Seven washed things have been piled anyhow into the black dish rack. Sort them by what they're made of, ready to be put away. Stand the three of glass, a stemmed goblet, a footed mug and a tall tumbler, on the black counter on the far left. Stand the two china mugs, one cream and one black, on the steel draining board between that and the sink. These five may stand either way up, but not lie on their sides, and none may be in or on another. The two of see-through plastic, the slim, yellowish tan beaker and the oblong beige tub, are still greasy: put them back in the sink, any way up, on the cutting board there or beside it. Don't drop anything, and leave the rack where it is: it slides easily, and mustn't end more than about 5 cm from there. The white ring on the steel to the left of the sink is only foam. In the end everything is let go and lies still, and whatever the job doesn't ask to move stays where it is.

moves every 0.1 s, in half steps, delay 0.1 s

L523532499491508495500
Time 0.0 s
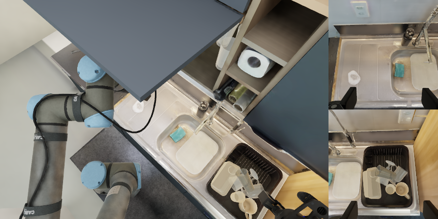C564 R591670252530589535574501433088 L475668358533587536572501431087

L579612489470528486500
L648708455442552471500
L616660458454540476500
L629674415445542471500
L634682371438542467500
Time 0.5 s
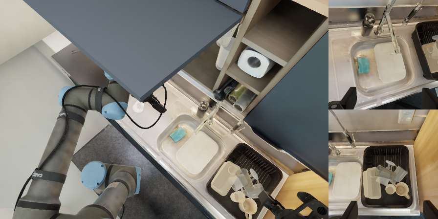C564 R591670252530589535574501433088 L497698351552586498550468419087

L613658384447536472500
L577606391458522477500
L549568418470514486500
L540558431476512488500
L509512484494504497500
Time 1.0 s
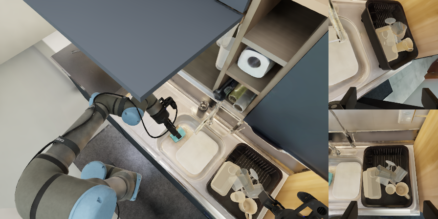C564 R591670252530589535574501433088 L518727326561566457523433430087

hold
hold
hold
hold
L509502503503504500500
L533508509508512497500
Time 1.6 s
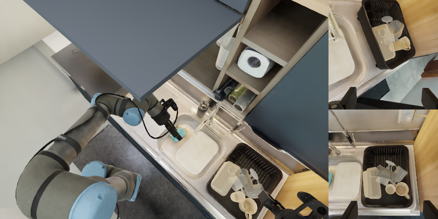C564 R591670252530589535574501433088 L518727326561566456523433429087

L570518516515526495500
L612532514524540492500
L653548503529550489500
L686570479532556486500
L709588449533560482500
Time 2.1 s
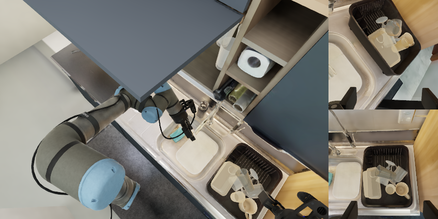C564 R591670252530589535574501433088 L541734328553571453498445416087

L720606410533562479500
L714616376530560476500
L690620352526556478500
L653612350519548480500
L611590369515536484500
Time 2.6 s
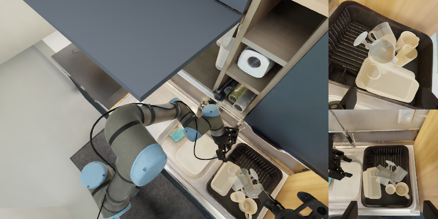C564 R591670252530589535574501433088 L588758304542575448451471418087

L566558411508522488500
L528526458504510496500
L507508490
hold
hold
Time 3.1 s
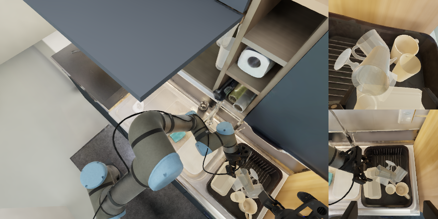C564 R591670252530589535574501433088 L600768289539575447438478424087

hold
L500504497500500500460
L501506496500500500460
L503510494499500499460
L501510496499500499460
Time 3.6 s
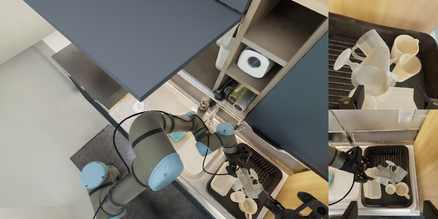C564 R591670252530589535574501433088 L600769289539575447438479424062

L503510494499498499468
L501508496500498500475
L501510493500500500489
L500510494
L503510494
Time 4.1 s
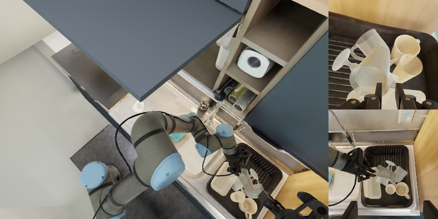C564 R591670252530589535574501433088 L600771288540574446438479424021

L504508496
L507514490
L511520485
L514524483
L514524483
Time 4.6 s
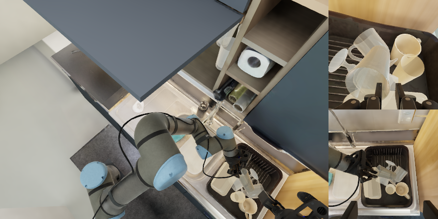C564 R591670252530589535574501433088 L602774285540574446438479424021

L509520487
L508516488
L508514491
L508514491
L507512493
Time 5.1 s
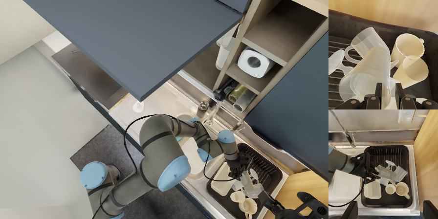C564 R591670252530589535574501433088 L604778283540574446438479424021

L504506496
L503504497
L501502499499498499478
L501500499499498499478
L500500500500500500479
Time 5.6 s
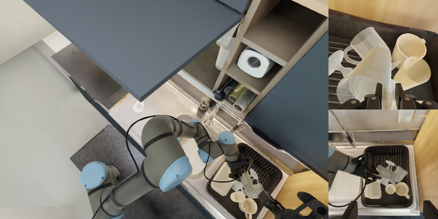C564 R591670252530589535574501433088 L605779282541574446438479424007

L499500501500500500493
L499500501500500500493
L499500501500498500493
hold
hold
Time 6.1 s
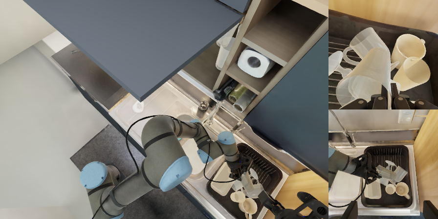C564 R591670252530589535574501433088 L605779282541574446438479424007

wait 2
L500496500
L500492500
L500480500
L500470500
L501464499
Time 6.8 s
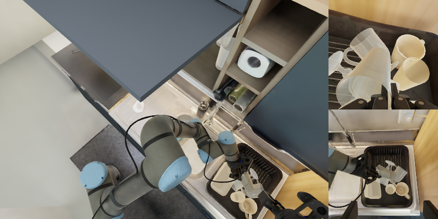C564 R591670252530589535574501433088 L605778282540574447439479424007

L503464500
L501464499
L503474500
L503474500
L501472499
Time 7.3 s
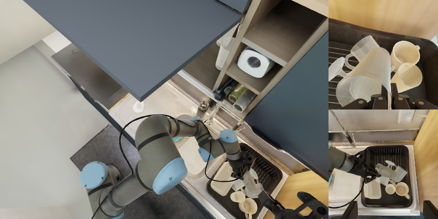C564 R591670252530589535574501433088 L605771282540574447439478424007

L503462500
L503462500
L503462500
L503474500
L503486500
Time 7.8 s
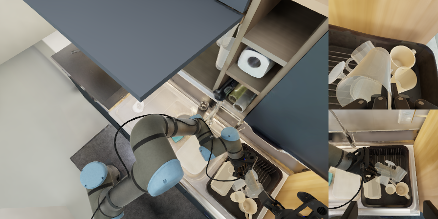C564 R591670252530589535574501433088 L605764282540574447439478424007

L503496500
L503496500
L503496500
L501496499
hold
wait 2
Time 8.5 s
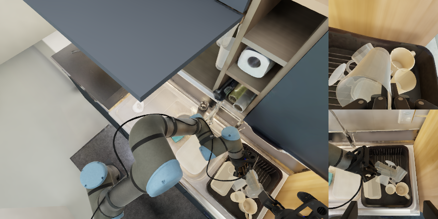C564 R591670252530589535574501433088 L605763282541574447439479424007

hold
L493496513
L476482552500498500493
L450464606501492499493
L418444656503488497493
L386432684504484496493
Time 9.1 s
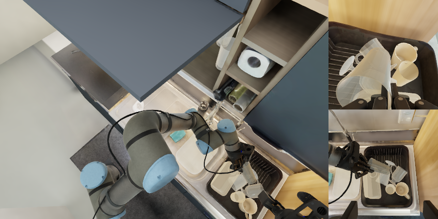C564 R591670252530589535574501433088 L597757298543574449442480421007

L356426696504482493493
L331426693505480491493
L312428675505478491493
L303432650505478491493
L305442619505478491493
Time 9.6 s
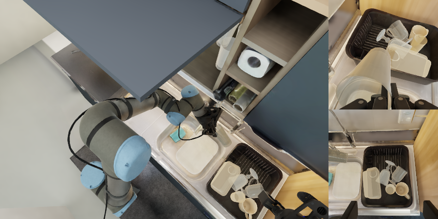C564 R591670252530589535574501433088 L563742337554573458453486413007

L318454590505480491493
L339464561504482493493
L367474540504484493493
L402482523504488496493
L440492512503492497493
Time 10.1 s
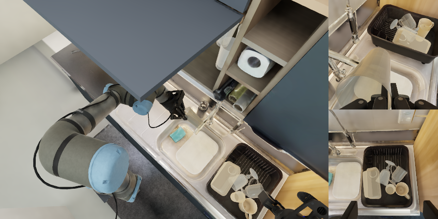C564 R591670252530589535574501433088 L525733354564571470465492407007

L475498504
L494502500
hold
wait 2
L493504516501500501493
L477516560506498508493
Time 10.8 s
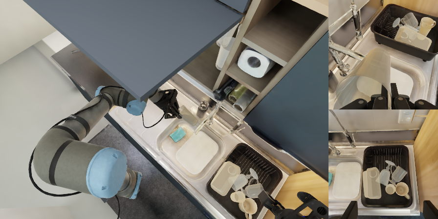C564 R591670252530589535574501433088 L520732355565570472468493406007

L444532628512494519493
L408552693517488529493
L366570744520484538493
L320588778521480545493
L369560684514486532493
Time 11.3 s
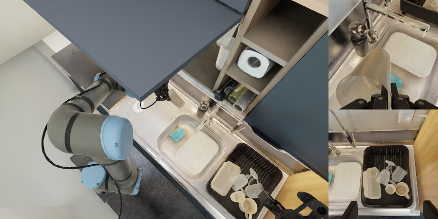C564 R591670252530589535574501433088 L497744399549587488477499403007

L340568690513484534493
L288586716513482542493
L313576689513484536493
L295580664511482538493
L250590669511478543493
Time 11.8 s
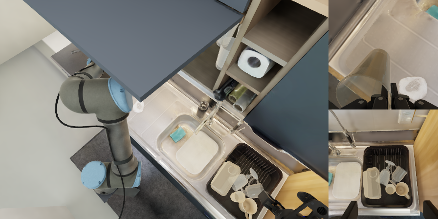C564 R591670252530589535574501433088 L459760440524597501489504401007

L277578648508480538493
L283578612504480537493
L262582600503478538493
L289570585504482534493
L318560555502484527493
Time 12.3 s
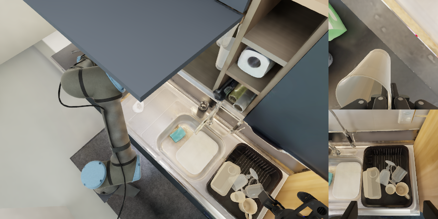C564 R591670252530589535574501433088 L406778470493599508504509400007

L325556542502484527493
L298564544501480531493
L376542519499488518493
L445520506499494507493
L484506499
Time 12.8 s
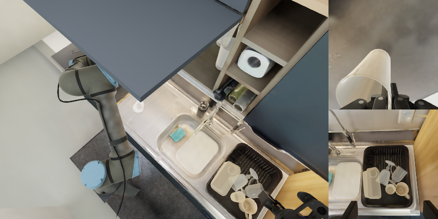C564 R591670252530589535574501433088 L371789478474596507513511402007

hold
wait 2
L499514499
L499526499500500497493
L500534500
L500524500
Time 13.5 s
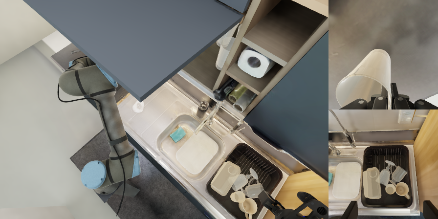C564 R591670252530589535574501433088 L371793478475597507514511402007

L500518500
L499516501500502497493
L500516500
L499514501
L500508500
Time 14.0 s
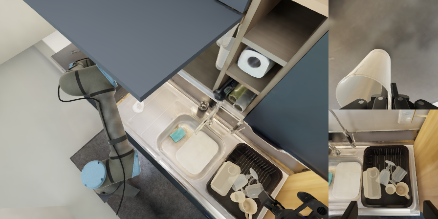C564 R591670252530589535574501433088 L371796478476597507513511401007

L500508500
L500502500500500500524
L500502500500500500524
L500500500500500500524
L500500500500500500512
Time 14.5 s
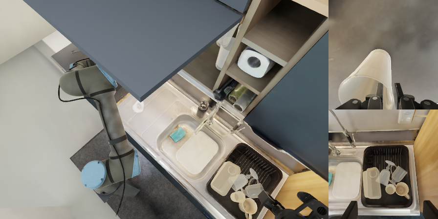C564 R591670252530589535574501433088 L371797478476597507513511401025

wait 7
L501490499
L504478498
L507466498
L510464498
L510464498
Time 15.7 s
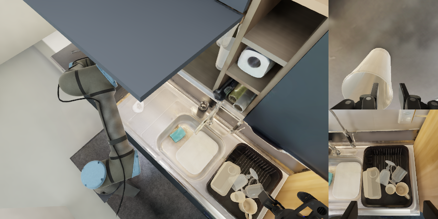C564 R591670252530589535574501433088 L372794478476597507513510401031

L508464497
L507468498
L506482500
L503492500
L501496501
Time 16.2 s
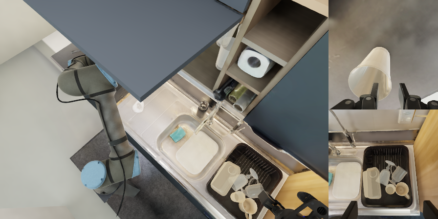C564 R591670252530589535574501433088 L373788477476597507513510401031

hold
L501496501
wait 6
L524494498500502497500
L594476490498510493500
L694452470495522487500
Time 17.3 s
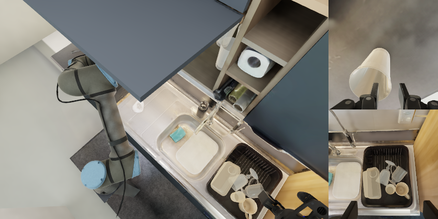C564 R591670252530589535574501433088 L376787477477597507512510401031

L788430437492534485500
L706450449494524489500
L740440412492530485500
L795430351488538481500
L758438366490534485500
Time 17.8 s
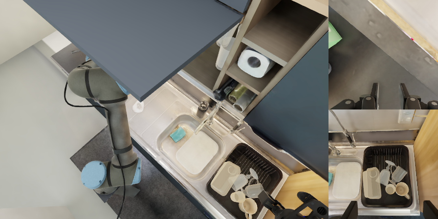C564 R591670252530589535574501433088 L439772458492600505487504401031

L747440326488534486500
L763438256482540484500
L727444283485536484500
L683452263485534486500
L670460212481538488500
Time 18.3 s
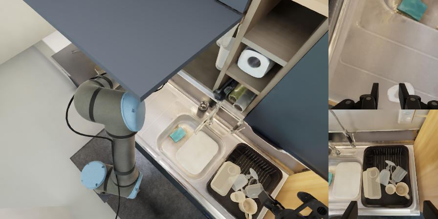C564 R591670252530589535574501433088 L489759415503600495461497408031

L644462246483532489500
L596472259484530491500
L570480246483530492500
L559482281486526495500
L526490328487520496500
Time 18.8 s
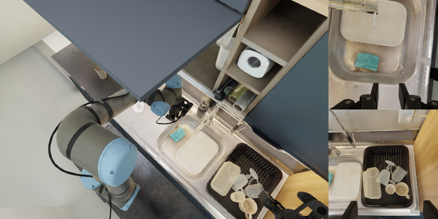C564 R591670252530589535574501433088 L515752355507598481439489422031

L512496350489518498500
L510494351490518496500
L502498439496506499500
L500500486
hold
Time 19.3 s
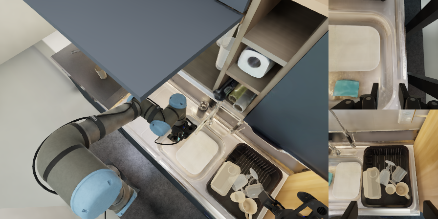C564 R591670252530589535574501433088 L517751329507596474431486429031

hold
hold
L513502498499504499500
L552508491501510499500
L610518479504522496500
L665530455508532491500
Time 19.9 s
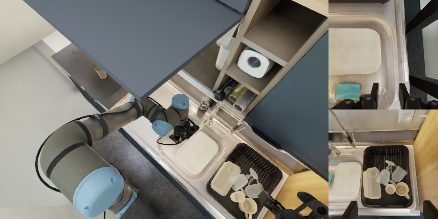C564 R591670252530589535574501433088 L526752327506596474427487433031

L704546419508540488500
L728564376507544487500
L732580330505546486500
L715592296505546486500
L685596276502544486500
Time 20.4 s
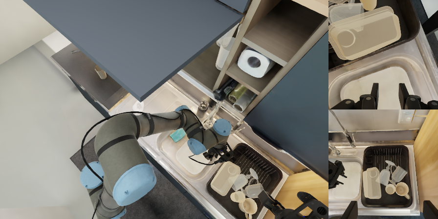C564 R591670252530589535574501433088 L576767297508597477407499462031

L644592281501538487500
L600576314500530492500
L555550376500520494500
L524524445500508497500
L505508488
